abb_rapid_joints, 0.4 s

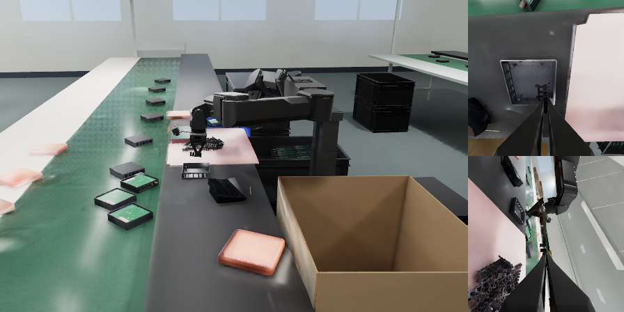R joints -68 75 108 -134 23 -25 11, 313 -143 156, 61 79 2, 12 -12 99, 2. L joints 94 -27 -99 101 113 70 -65, 458 114 81, 6 0 -100, -5 -100 0, 6. Camera 475 1723 650, -10 -93 -34, -99 10 0
T_ROB_R: MoveAbsJ [-68.4,74.7,107.8,-134.2,23.0,-25.4,10.6], vmax, fine, tool0;
T_ROB_R: g_MoveTo 1.8;
T_ROB_L: MoveAbsJ [94.2,-26.8,-99.0,101.0,112.7,69.7,-64.9], vmax, fine, tool0;
T_ROB_L: g_MoveTo 5.8;

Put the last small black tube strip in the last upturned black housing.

T_ROB_R: g_MoveTo 0.0;
T_ROB_L: MoveAbsJ [89.9,-26.4,-98.9,100.5,111.8,69.8,-61.5], vmax, fine, tool0;
T_ROB_L: g_MoveTo 0.0;
